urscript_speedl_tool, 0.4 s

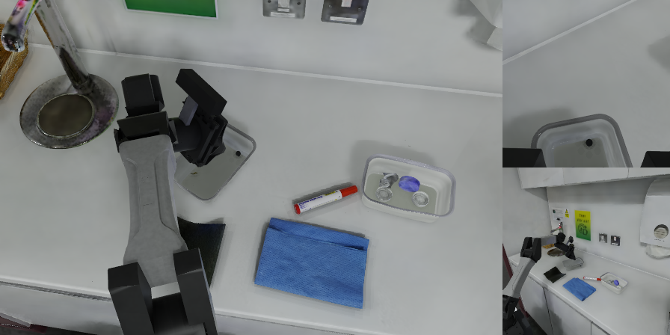R -66 664 436, 62 58 53, 65 -1 -76, 26. Camera 750, 0 86 50, 100 0 0

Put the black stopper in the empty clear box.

speedl(in_tool([-0.019, -0.003, 0.099, 0.00, 0.01, -0.01]), a=5)
rq_move(166)
